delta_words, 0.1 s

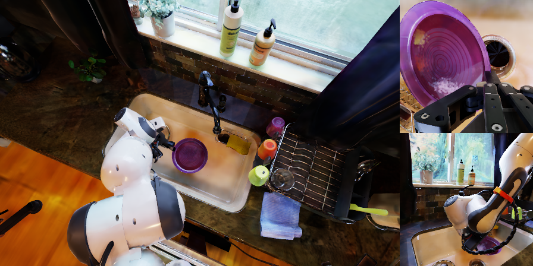R -129 971 254, 48 86 -17, -81 51 30, 2. Camera 912, 1 94 33, 100 -1 0

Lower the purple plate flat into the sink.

R right 2 down 32 away 1 cw 2 close 2
